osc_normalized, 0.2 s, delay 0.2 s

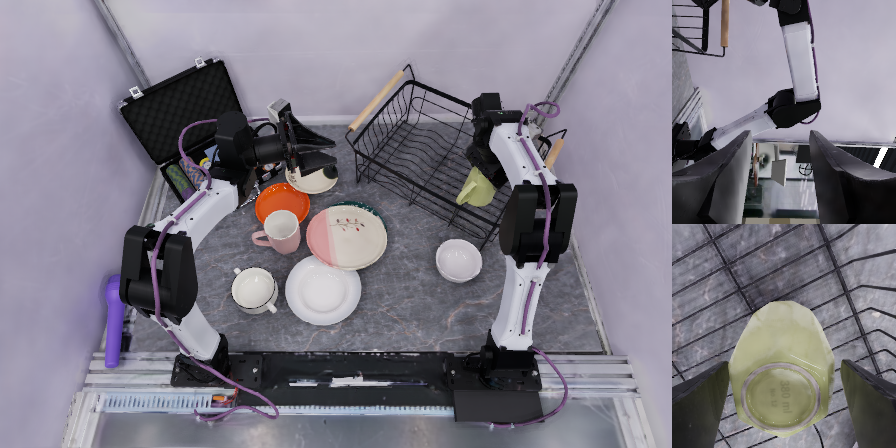R 470 -347 115, 26 -46 -85, -86 -51 1, 84. L 371 47 333, 25 -97 -1, 6 1 100, 40. Camera -154 7 969, 49 3 -87, 2 -100 -3

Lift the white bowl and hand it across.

[-0.036, 0.055, 0.109, 0.000, 0.005, -0.001, -1.00, -0.097, -0.265, -0.186, 0.303, -0.071, 0.070, 0.05]
